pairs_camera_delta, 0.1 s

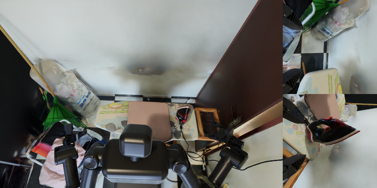R 481 236 1141, -58 -38 72, 75 -59 29, 79. L -494 268 1241, -1 -32 95, 100 0 1, 94. Camera 1252, 1 -52 -86

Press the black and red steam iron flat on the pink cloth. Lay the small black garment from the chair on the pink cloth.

R: position x=-23 y=+2 z=+11 rotation rx=+6.1 ry=-5.7 rz=-4.1 grip=-13 | L: position x=+1 y=+54 z=+33 rotation rx=-8.9 ry=-0.5 rz=-3.4
